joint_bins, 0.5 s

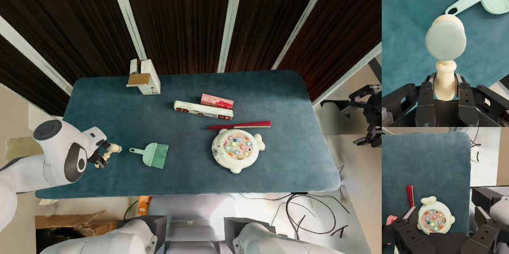R joints -7 -34 -16 -133 -10 100 26, 337 -428 412, 0 -2 -100, -100 -2 0, 85. L joints 8 -16 22 -166 19 151 9, 302 411 119, -2 6 -100, -66 -75 -3, 28. Camera 131 -4 849, 42 3 -91, 2 -100 -3

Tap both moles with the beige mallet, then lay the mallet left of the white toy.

128 128 128 128 128 128 128 255 128 161 148 137 113 154 161 0
